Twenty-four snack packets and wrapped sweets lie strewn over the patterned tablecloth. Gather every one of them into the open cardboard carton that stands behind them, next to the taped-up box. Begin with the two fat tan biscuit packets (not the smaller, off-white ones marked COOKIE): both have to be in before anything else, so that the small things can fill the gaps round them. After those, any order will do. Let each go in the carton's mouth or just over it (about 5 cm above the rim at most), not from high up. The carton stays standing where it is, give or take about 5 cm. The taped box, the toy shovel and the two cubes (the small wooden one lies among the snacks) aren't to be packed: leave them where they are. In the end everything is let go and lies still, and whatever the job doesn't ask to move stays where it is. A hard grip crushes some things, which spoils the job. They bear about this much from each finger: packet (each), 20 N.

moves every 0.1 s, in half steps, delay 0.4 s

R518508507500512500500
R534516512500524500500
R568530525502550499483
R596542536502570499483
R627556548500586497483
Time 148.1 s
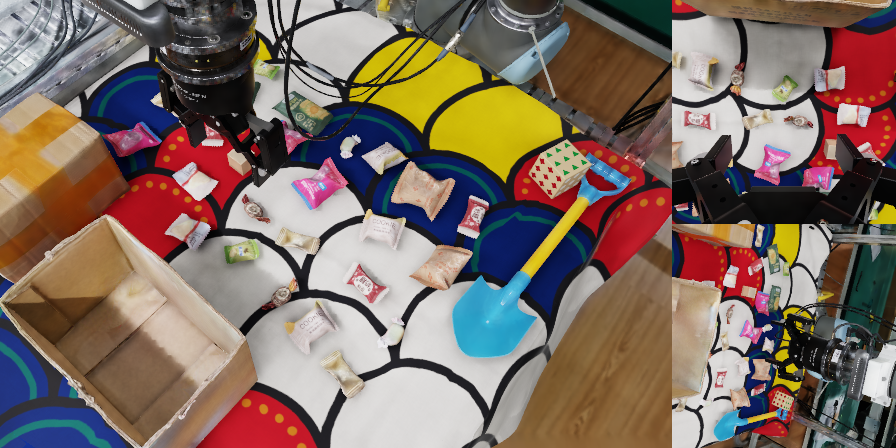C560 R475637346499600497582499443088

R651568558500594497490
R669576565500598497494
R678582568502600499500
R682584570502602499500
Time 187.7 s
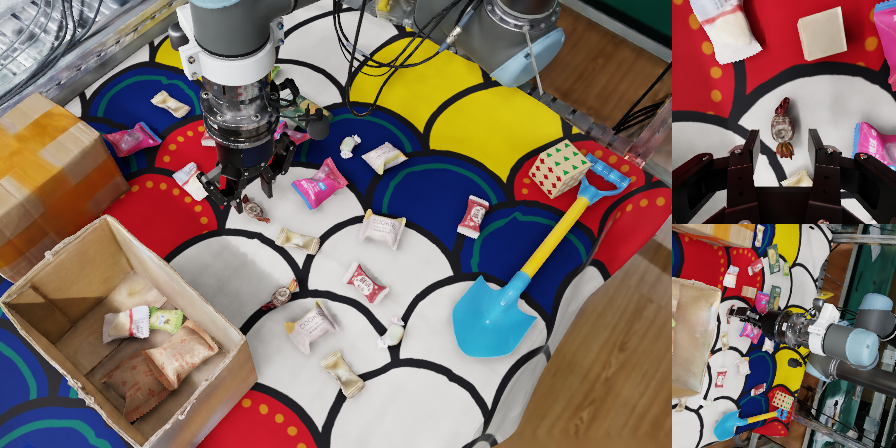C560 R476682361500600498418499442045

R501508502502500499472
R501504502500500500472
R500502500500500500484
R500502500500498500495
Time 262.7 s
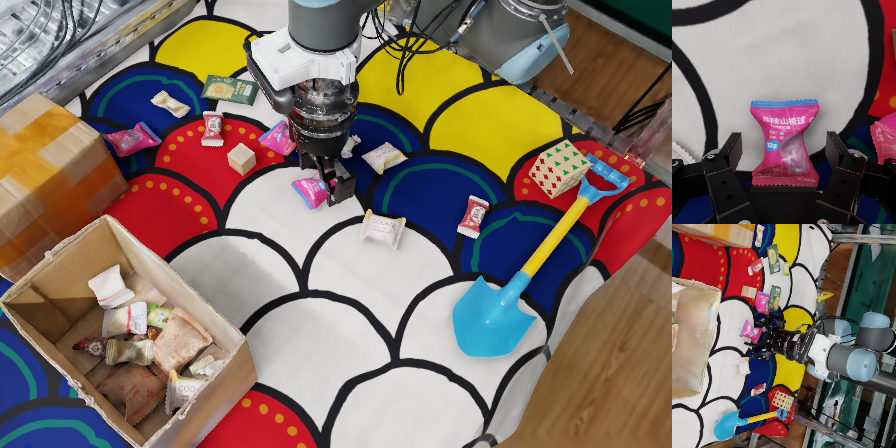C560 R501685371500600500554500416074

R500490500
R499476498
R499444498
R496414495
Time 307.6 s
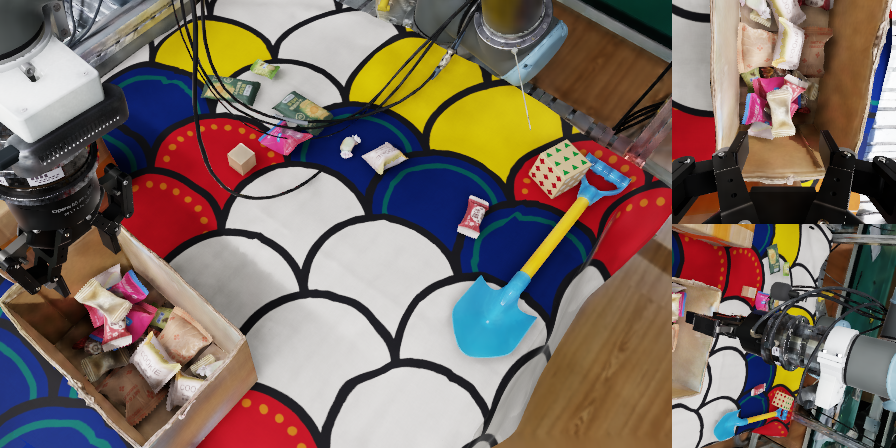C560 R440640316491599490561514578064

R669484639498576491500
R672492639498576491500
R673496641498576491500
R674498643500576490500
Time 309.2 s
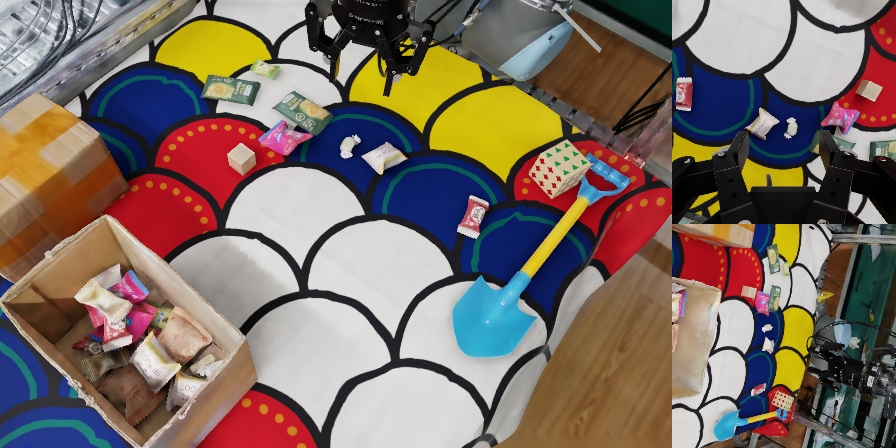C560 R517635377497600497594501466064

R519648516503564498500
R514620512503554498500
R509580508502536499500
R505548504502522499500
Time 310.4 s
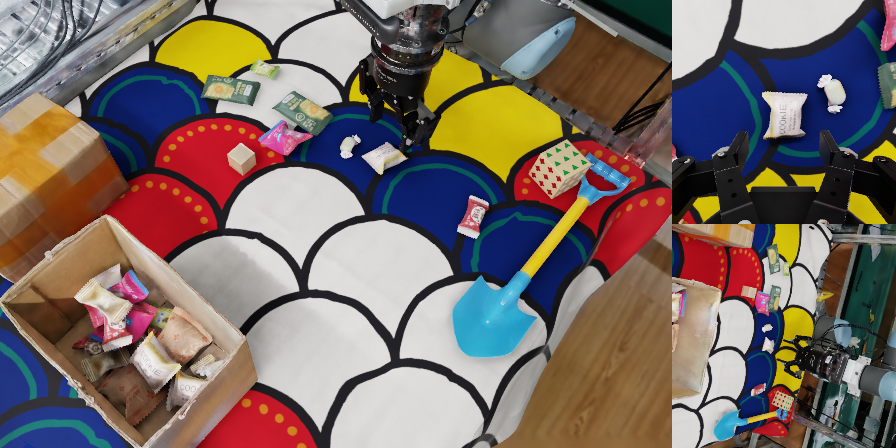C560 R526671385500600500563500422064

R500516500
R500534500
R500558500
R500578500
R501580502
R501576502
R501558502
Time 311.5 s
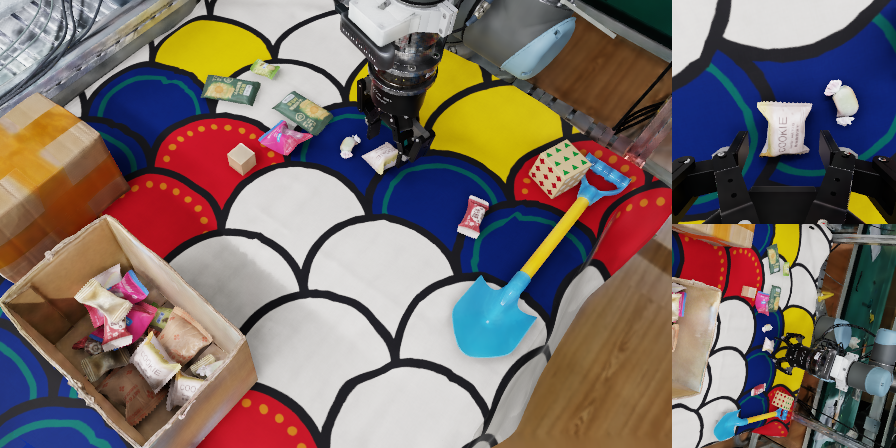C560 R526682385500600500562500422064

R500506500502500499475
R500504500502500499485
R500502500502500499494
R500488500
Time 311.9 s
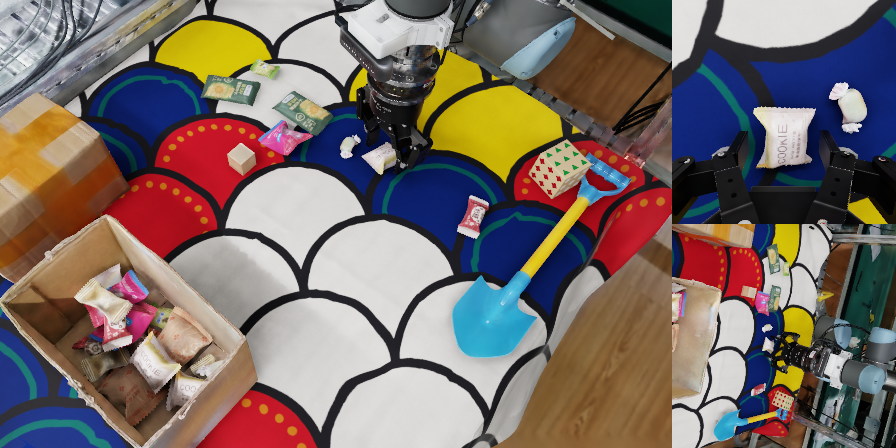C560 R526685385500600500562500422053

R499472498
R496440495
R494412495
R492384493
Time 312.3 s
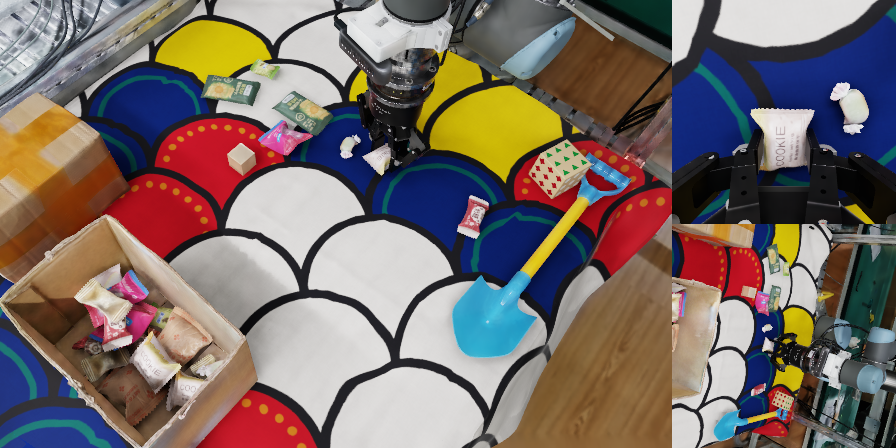C560 R526686386500600501562500422038

R491364492498500501500
R491370492
R492382493
R496416495
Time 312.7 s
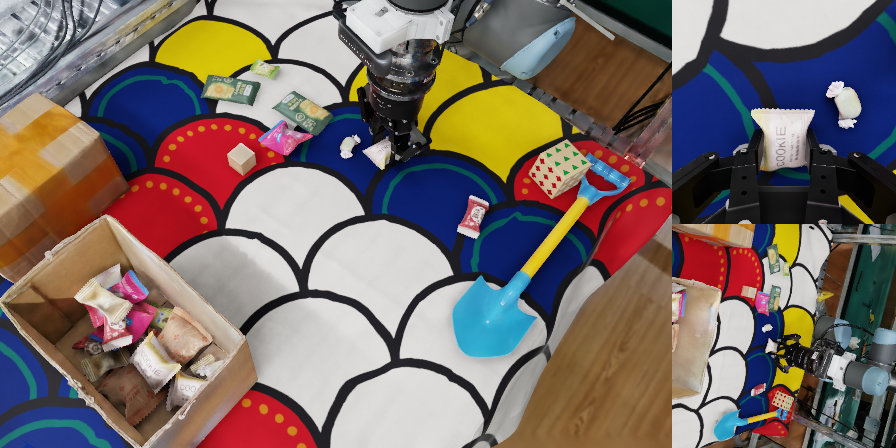C560 R526676385500600501562500422038

R498444497
R499468498
R499482498
R500490500
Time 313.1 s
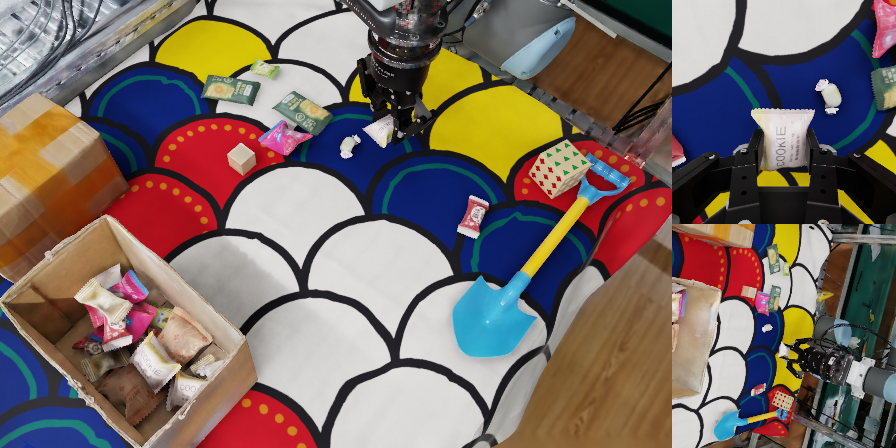C560 R525664384500600501562500422038

R500494500
R500496500
hold
hold
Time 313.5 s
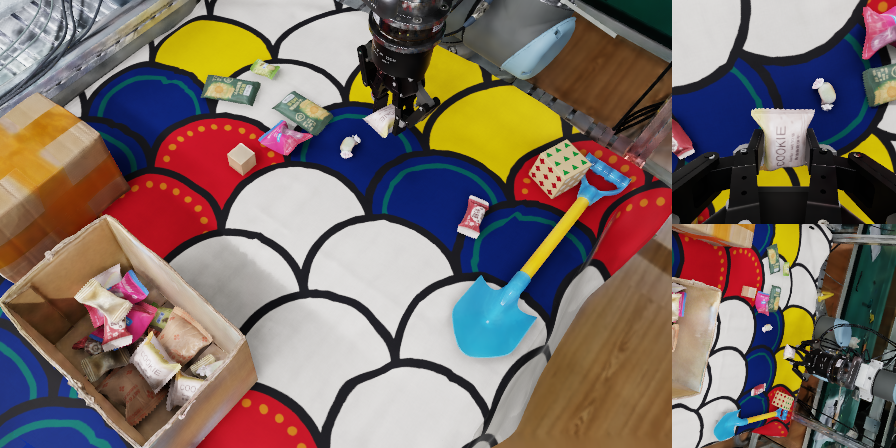C560 R525660384500600501562500422038

hold
hold
hold
R493480490498500501500
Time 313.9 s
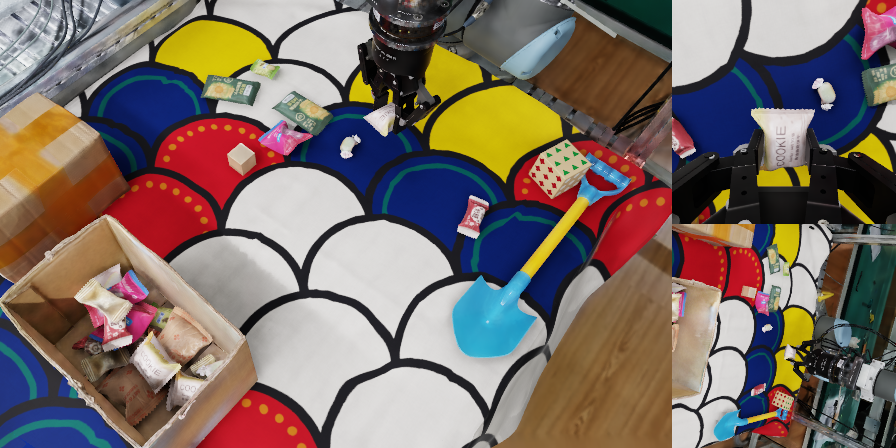C560 R525659384500600500562500422038

R485460483
R467428462497500502500
R451404447495500504500
R423404415495500504500
R400410390494500505500
R381428369495500504500
R369444355495500504500
R360458347495500504500
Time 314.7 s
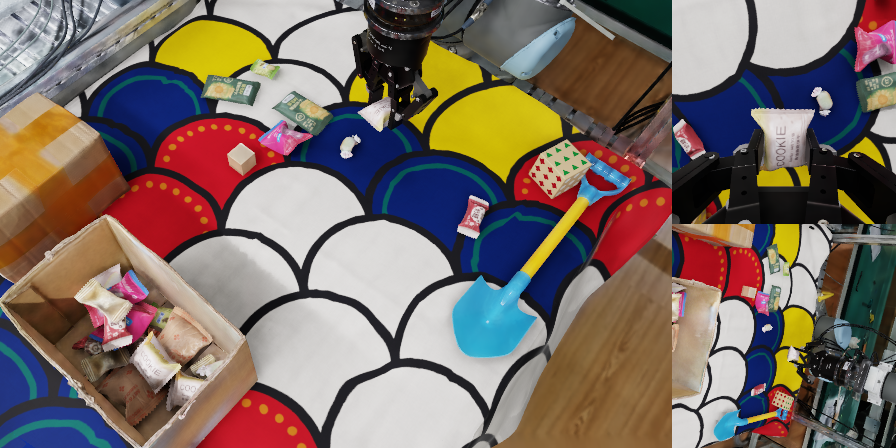C560 R519649377498600498562500422038

R357466342494500505500
R355470339494500505500
R355472339492500503500
R355474339492500503500
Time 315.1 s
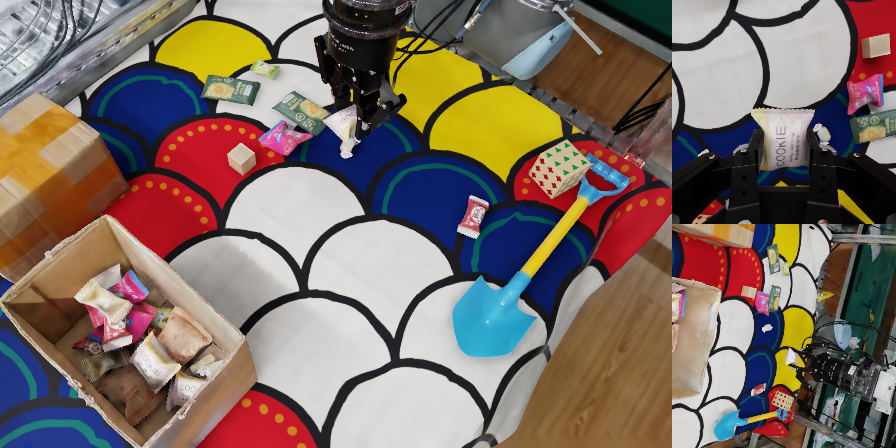C560 R506642363497600496562499422038

R355476339494500502500
R353480340495500504500
R352484338495500504500
R353496340495500504500
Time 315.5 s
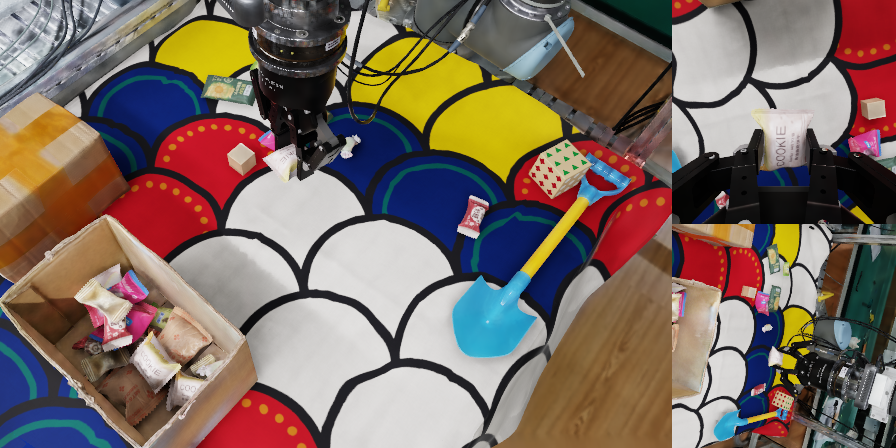C560 R489638344495600493563498422038

R355508339495500504500
R373530357494500505500
R390548377494500505500
R420554408495500504500
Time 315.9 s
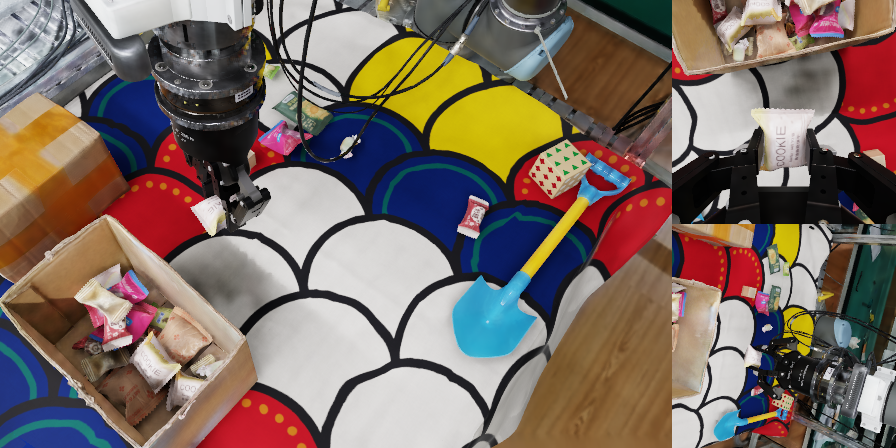C560 R471635325494599491563497422038

R442554434
R464546457498500501515
R479538475498500501515
R489526485498500501515
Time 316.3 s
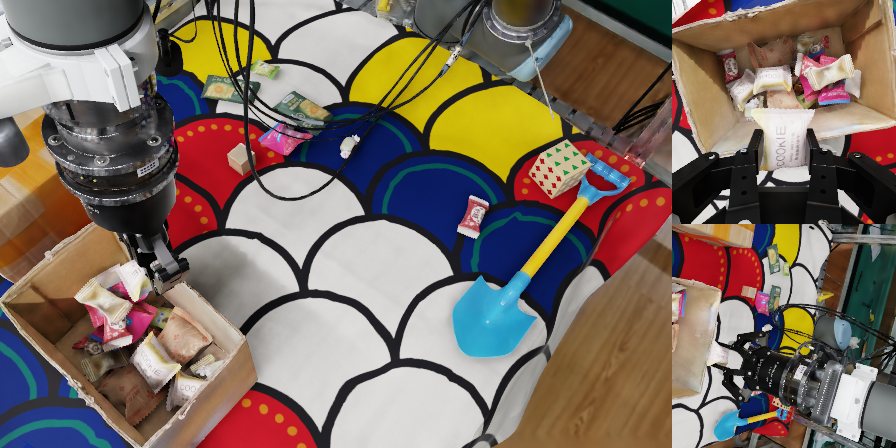C560 R456638308492599488563496422038

R495518494500500500515
R500514497
R502510499
R502508499
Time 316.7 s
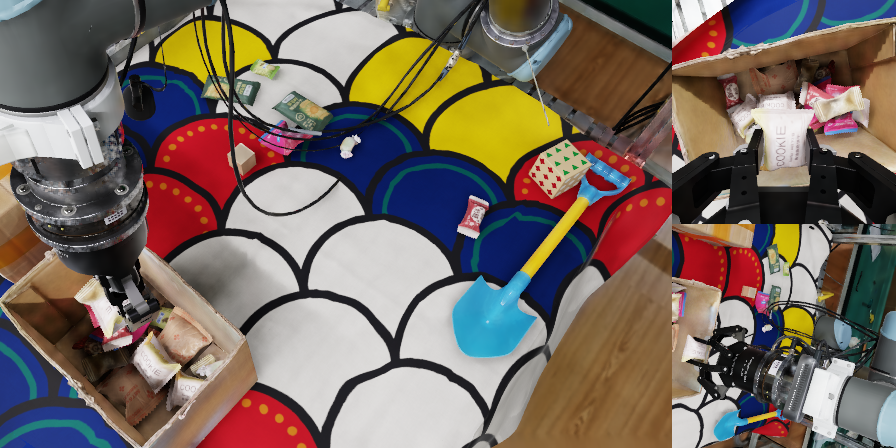C560 R451643303491599487563496422049

R502506499
R502506499
R500504500
hold
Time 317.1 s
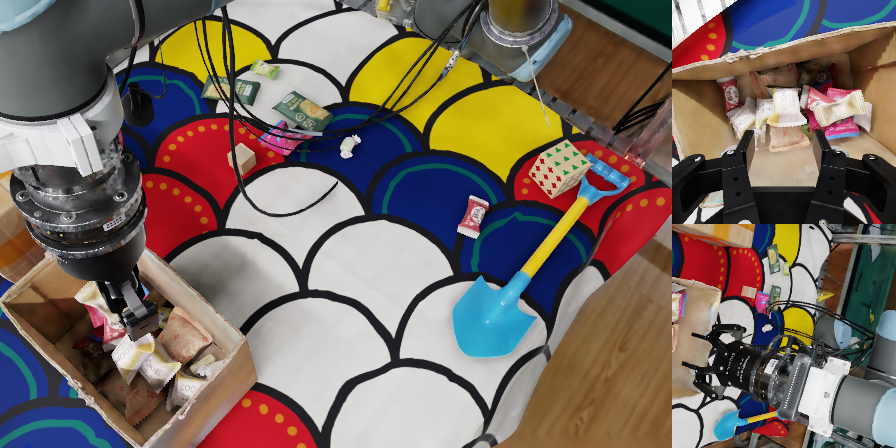C560 R451644303491599487563496422053

hold
hold
hold
hold
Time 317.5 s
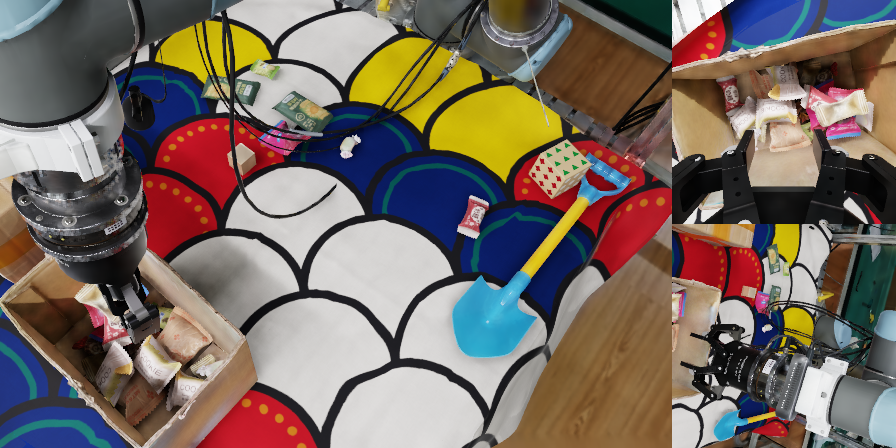C560 R451645303492599488563496422053

R507484510500498500500
R514468522500496500500
R535454551503490500494
R552444578504486499494
R577458612506484498494
R595474639506482498490
R606498658506482498500
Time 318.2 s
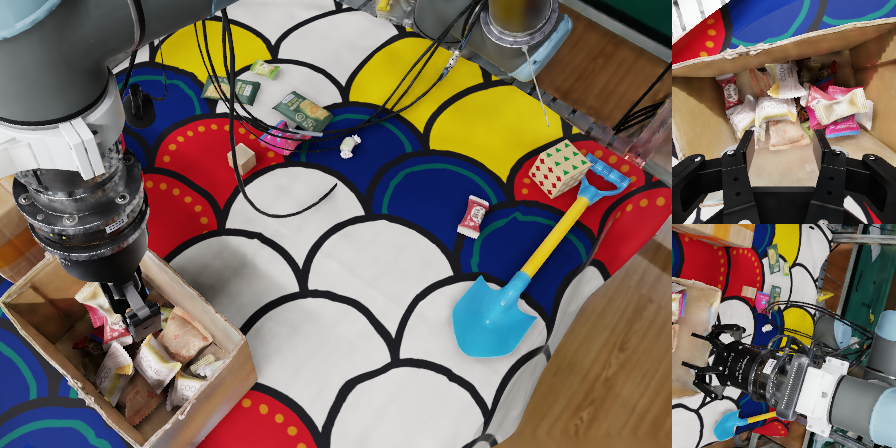C560 R452643304492599488564496423053

R613518668506480498500
R615536671506480498500
R617550670508480497500
R617558670508480497500
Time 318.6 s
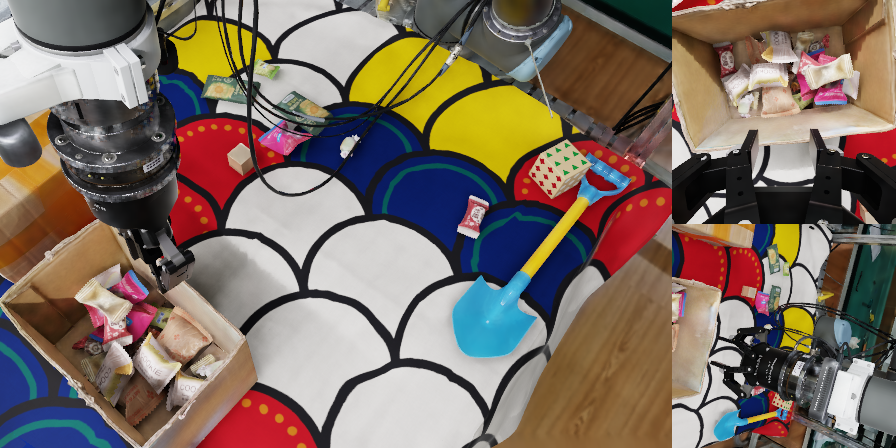C560 R463638321493599490569498428046

R617564670508480497500
R617566670506480498500
R617568670506480498500
R617570670506480498500
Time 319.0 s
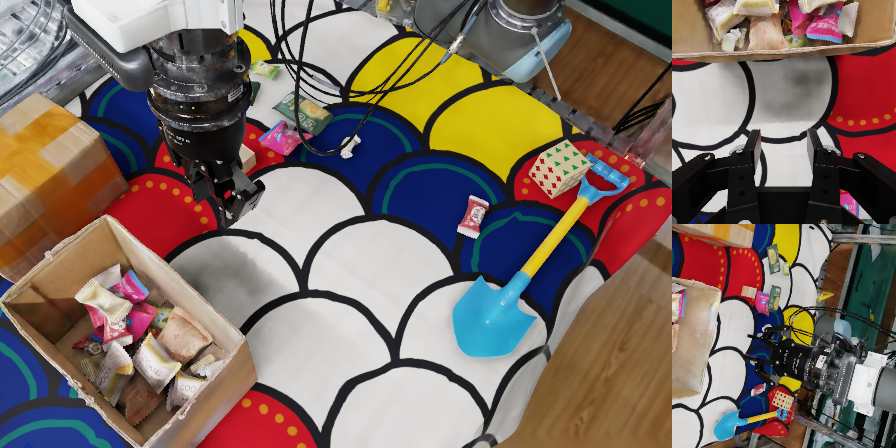C560 R477643341495600493575499434043

R616570668506480498500
R616574668508480497500
R615578666506480495500
R603582650506480495500
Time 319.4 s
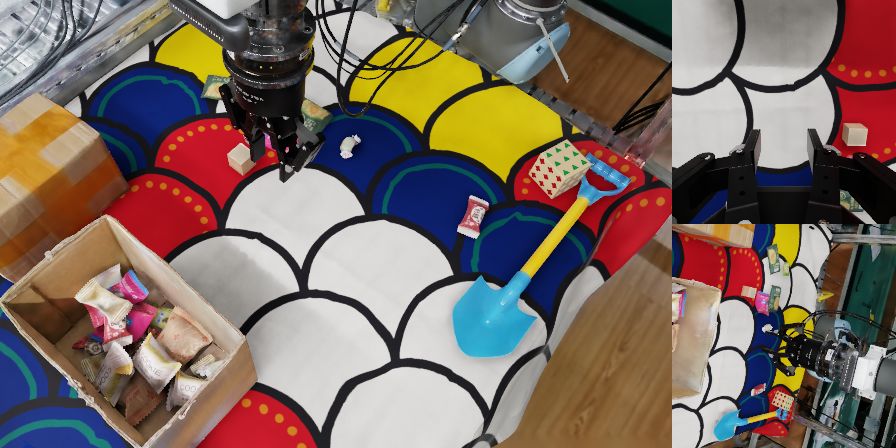C560 R489650359497600495580500440043

R593586633506480495500
R570580602505484496500
R553574575505486496500
R533554548503490498500
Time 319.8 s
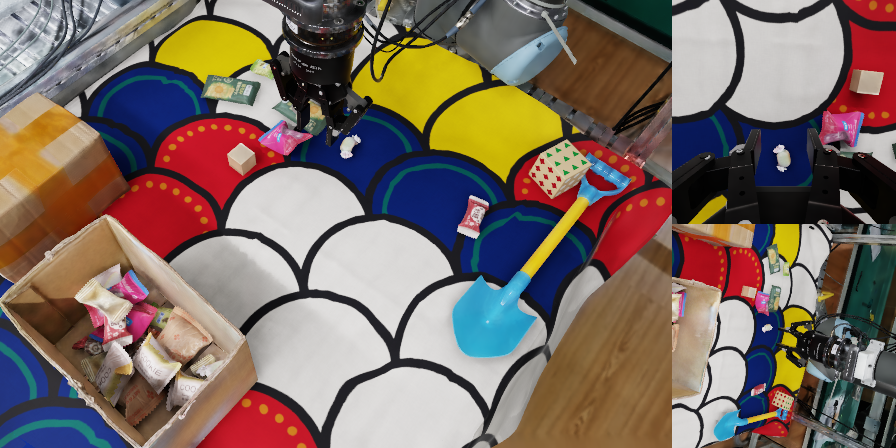C560 R503658379498600498584500446043

R519536526502494499500
R511520515
R505510506
R502506503
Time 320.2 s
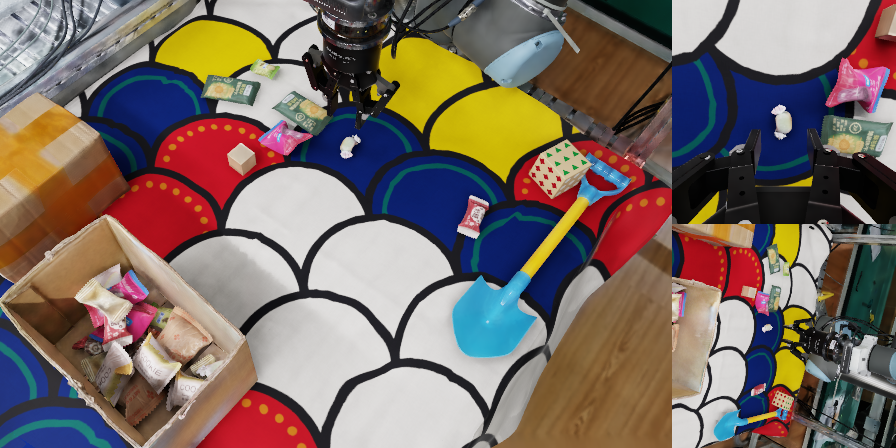C560 R511668391500600500588500452043

R501504502
hold
hold
hold
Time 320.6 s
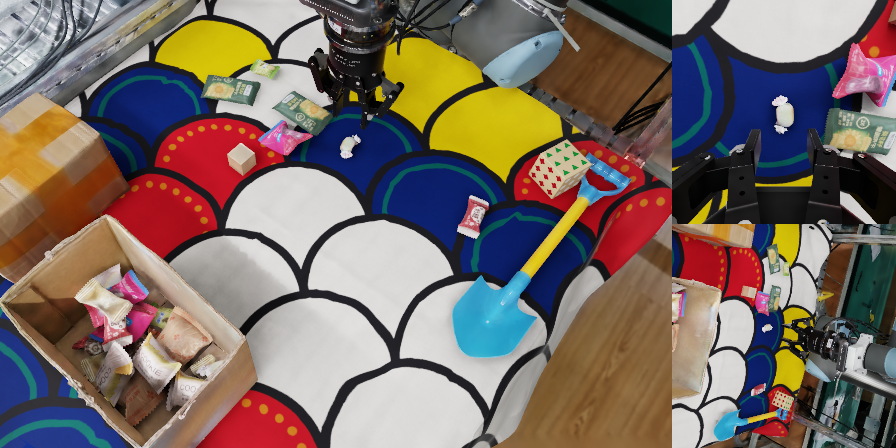C560 R512670393500600500588500453043

hold
hold
R500518500
R500540500
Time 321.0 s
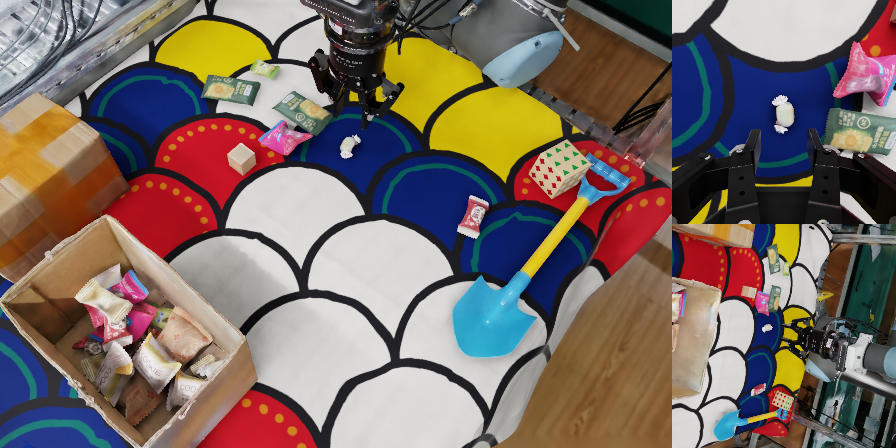C560 R512670393500600500589500454043

R500566500
R500586500
R500586500
R500582500
R500562500
R501546502
R501528502500500500480
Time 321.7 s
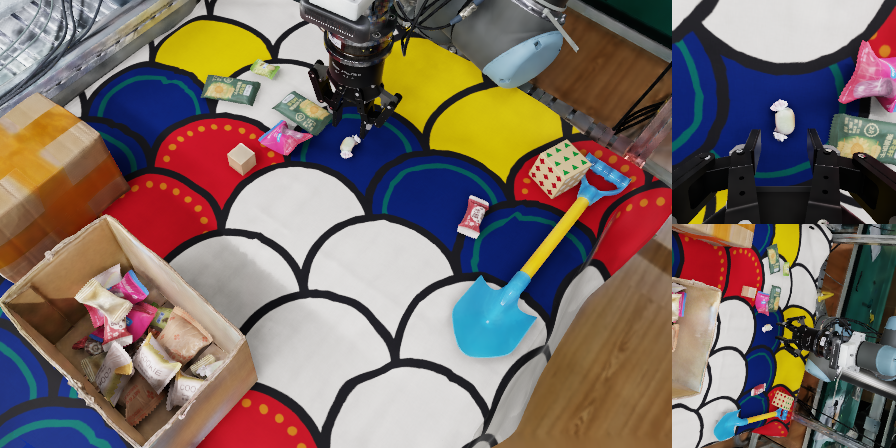C560 R512680393500600500589500454043

R501516502500500500480
R500510500500500500474
R500506500500500500474
R500504500500500500485
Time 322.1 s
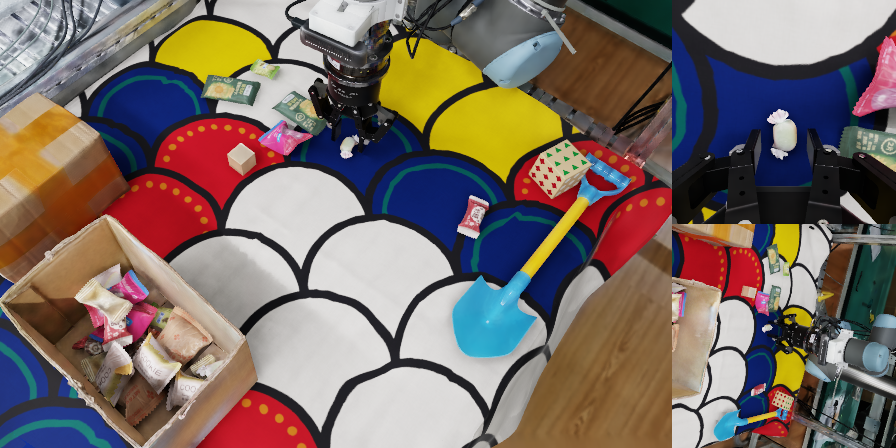C560 R512686393500600500589500454043

R500502500500500500494
R500488500
R499474498
R498442497
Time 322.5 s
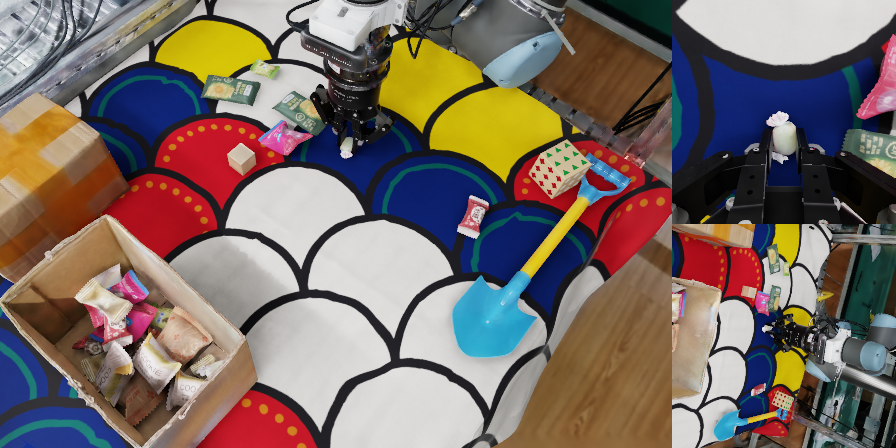C560 R512687393500600500589500454020

R495414494
R494384492
R493366490
R494370492
